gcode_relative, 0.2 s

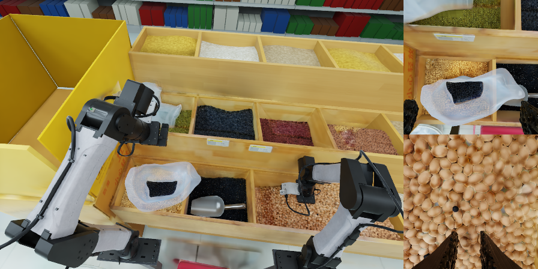R 266 -398 139, 0 -31 -95, 99 -13 4, 23. L 275 246 510, 51 -3 -86, -2 -100 3, 94. Camera -97 65 997, 63 3 -78, 7 -100 2

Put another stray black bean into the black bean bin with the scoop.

T1 G91 G1 X-1.1 Y-0.2 Z-7.4 A0.1 B0.0 C0.2 S22.6
